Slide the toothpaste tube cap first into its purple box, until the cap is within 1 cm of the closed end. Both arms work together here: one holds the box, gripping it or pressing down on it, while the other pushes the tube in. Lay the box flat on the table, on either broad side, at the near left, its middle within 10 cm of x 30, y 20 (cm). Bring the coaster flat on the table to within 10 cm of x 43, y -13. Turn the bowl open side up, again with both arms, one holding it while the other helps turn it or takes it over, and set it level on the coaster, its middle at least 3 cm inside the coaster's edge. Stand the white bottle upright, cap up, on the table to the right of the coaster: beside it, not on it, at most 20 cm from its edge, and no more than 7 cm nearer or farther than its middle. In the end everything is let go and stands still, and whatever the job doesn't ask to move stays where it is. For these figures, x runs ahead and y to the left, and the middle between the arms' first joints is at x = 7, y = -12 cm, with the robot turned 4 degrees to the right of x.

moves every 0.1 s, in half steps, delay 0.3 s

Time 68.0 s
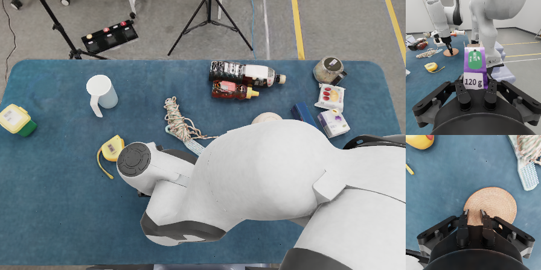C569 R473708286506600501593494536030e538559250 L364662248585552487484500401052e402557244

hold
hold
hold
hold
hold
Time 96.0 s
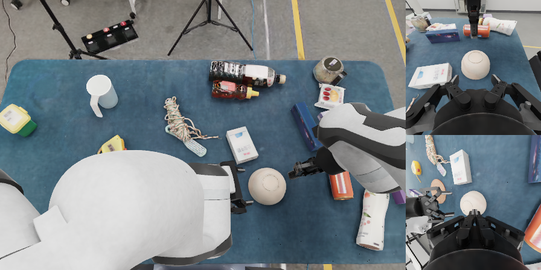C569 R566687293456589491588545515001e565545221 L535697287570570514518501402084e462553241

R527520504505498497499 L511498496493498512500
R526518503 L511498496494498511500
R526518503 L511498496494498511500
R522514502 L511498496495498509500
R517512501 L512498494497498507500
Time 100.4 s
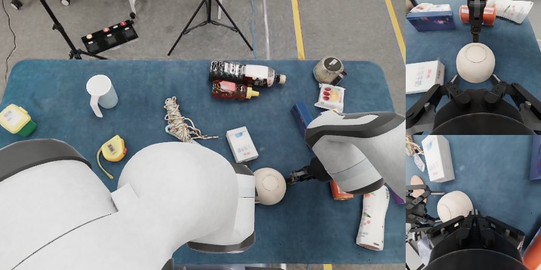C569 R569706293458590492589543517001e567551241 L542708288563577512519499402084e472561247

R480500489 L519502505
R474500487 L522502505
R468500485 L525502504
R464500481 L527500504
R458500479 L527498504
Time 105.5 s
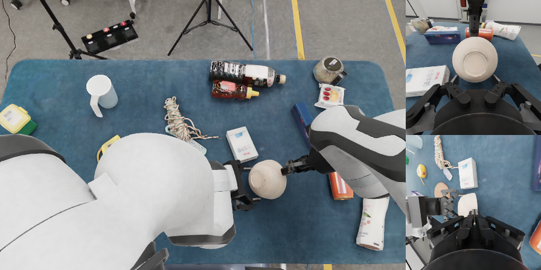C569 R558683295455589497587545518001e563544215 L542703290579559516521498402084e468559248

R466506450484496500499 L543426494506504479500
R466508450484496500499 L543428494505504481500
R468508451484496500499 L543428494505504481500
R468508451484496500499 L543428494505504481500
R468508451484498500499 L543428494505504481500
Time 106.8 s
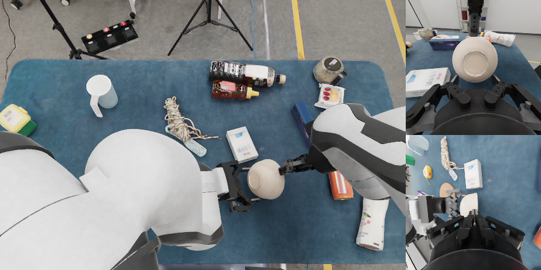C569 R555677293452587496586548519001e562544209 L541700289587547518521498402084e466559250

R418490452483498517499 L531454494505504478500
R424498454485500516499 L528458494505504481500
R433502459487500513499 L525460494505504484500
R446506462488502508499 L525464494504504485500
R455506464489502504499 L521468494504504488500
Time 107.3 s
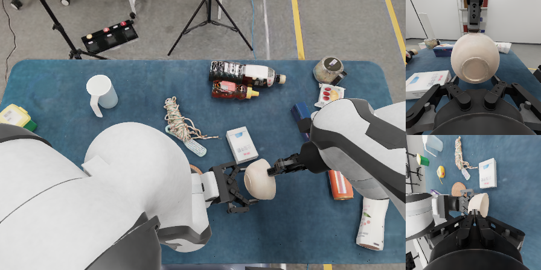C569 R543671291443582492580558518001e561544205 L541698289591537519521499402084e466561253

R467500468492502501499 L518474494503504490500
R474492471491502498499 L516480493502504491500
R484474475493504497499 L516484493501502493500
R490460477494504498499 L515488491501502493500
R496460476494504498499 L512492492
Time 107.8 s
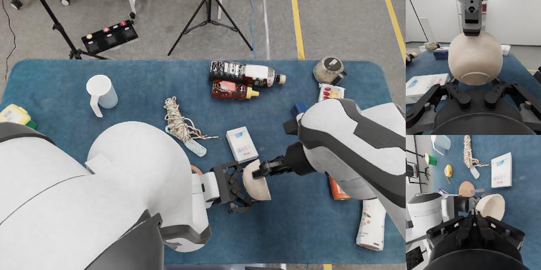C569 R535670289439579489577562518001e561544204 L542697289592534519520500402084e466561253

R505458478494502498499 L509496489
R513460477494502498499 L507498488
R520464478494502495499 L506498489
R525468479494502495499 L506498489
R526470480494502495499 L506498489
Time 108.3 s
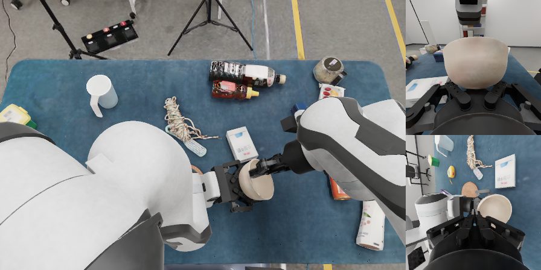C569 R533665289438578490576562517001e561544200 L543696290593532519520500402084e466561253

R526472480494502495499 L503498493
R526472480491502495499 L501498496
R525474482491500495499
R522478482491500495499 L496500502
R521484481492502494499 L496500502
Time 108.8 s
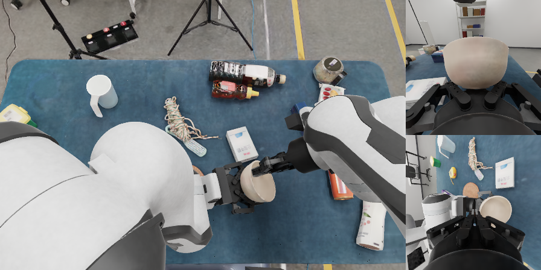C569 R534661289439578491577562517001e561545196 L545696288593531518519500402084e467562254

R519488479492502494499
R518490478493502497499
R518492478493502497499
R518492478493500497499
R515492481494500495499
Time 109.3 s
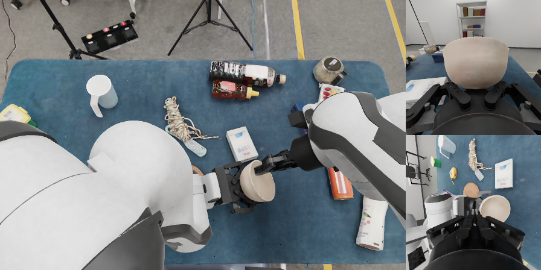C569 R535660289439579491577562517001e561545195 L544696288593531518519500402084e466562254

R508494486
R503496493
R498500496
R500504497
R498506499
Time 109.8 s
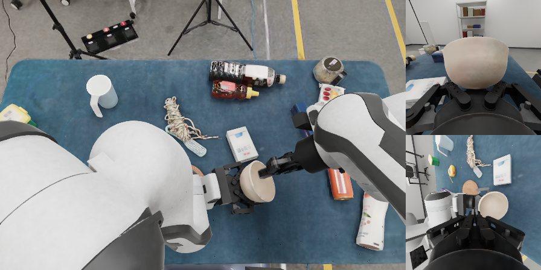C569 R537658287440579488578561515001e561545194 L544696288593531518519500402084e466562254

R498506499
R498504499
R498504499
hold
hold
hold
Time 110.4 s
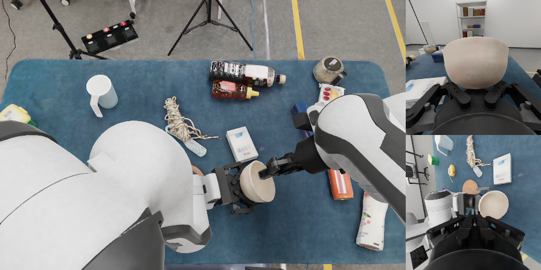C569 R537659286440579488578561515001e561545193 L544696288593531518519500402084e466562254

hold
R497512503503498500540
R497522503501496498540
R497532503501496498537
R496538505503494497529
R493544505504492498520
R491546505504492498511
R482548503503494500500
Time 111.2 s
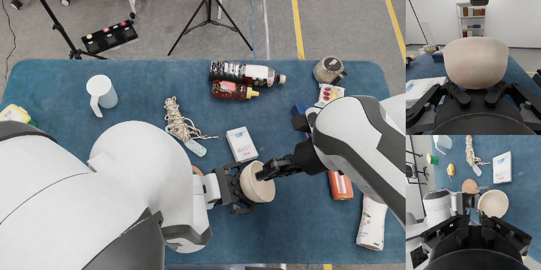C569 R537661286441580487578560515031e561545194 L544696288593531518519500402084e466562254

R476548504
R472542506
R472536506
R475530508505498504500
R478526508505500504500
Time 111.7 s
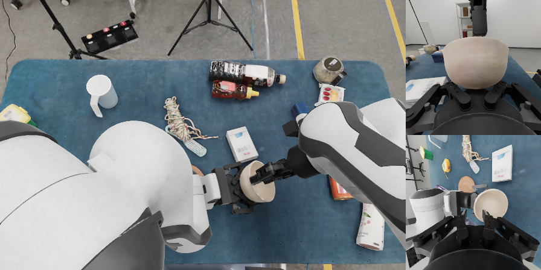C569 R536668285443581485579559517042e561544199 L544696288593531518519500402084e466562254

R478524508505500504500
R479522506505500504500
R479522506505500504500
R481520508505500504500
R484516507
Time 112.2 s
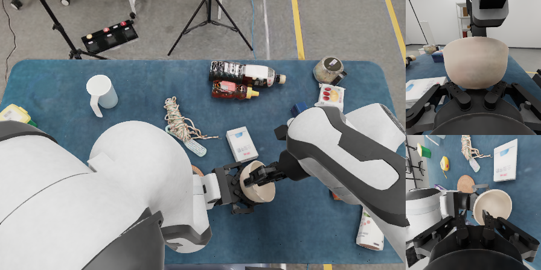C569 R533672284444581484579559518042e561544203 L544696288593531518519500402084e466562254

R488512508
R490508510505502504460
R490508510505502504460
R490506510505502504462
R491506508505500504471
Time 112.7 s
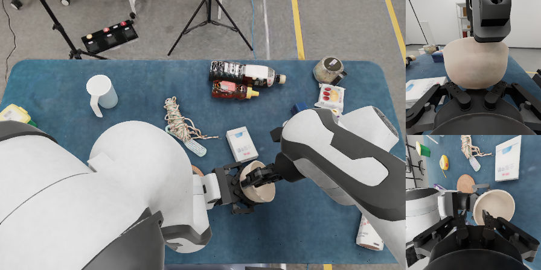C569 R532674284443581484579559518038e561544205 L544696288593531518519500402084e466562254

R492506507503500503480
R496506505502500501489
R496504502502500501494 L503496500
R496504502500500500494 L506496499
R497504500500500500494 L506496499
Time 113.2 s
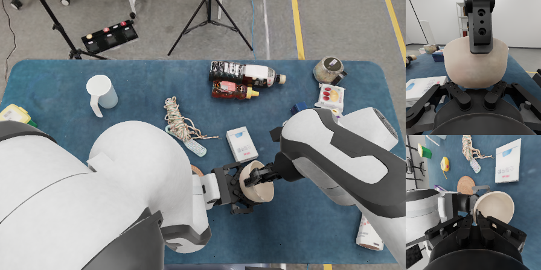C569 R531674285442580486578559519006e561544205 L543696288593531519520499402084e466562254

R497502500 L507496498
R497502500 L507496498
R497502500 L507496498
R497502500 L507496498
R497502500 L507496498
R497502500 L507496498
R497502500 L507496498
L507496498
L507496498
L507496498
L507496498
L507496498
R502492501503500484494 L507496498
R506480502507502469494 L507496498
R502478501509502461494 L478488492
R497474497510502456494 L447482483
R492472494510504459494 L415478475
R498476493508504468494 L411482477
